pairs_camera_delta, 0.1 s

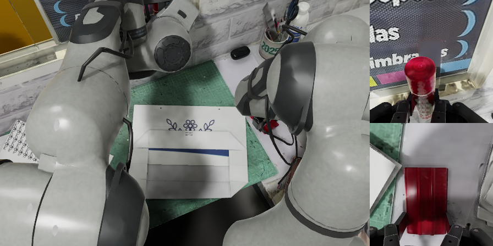R 268 0 1131, 0 45 89, 83 -50 25, 62. L -69 -285 946, -12 -46 88, 99 -14 7, 30. Camera 1019, 0 -45 -89

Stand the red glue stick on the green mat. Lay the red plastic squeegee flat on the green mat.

R: rotation rx=+0.0 ry=+0.0 rz=-0.1 grip=-40 | L: position x=+1 y=-6 z=+8 rotation rx=-0.2 ry=+0.3 rz=+0.1 grip=-30
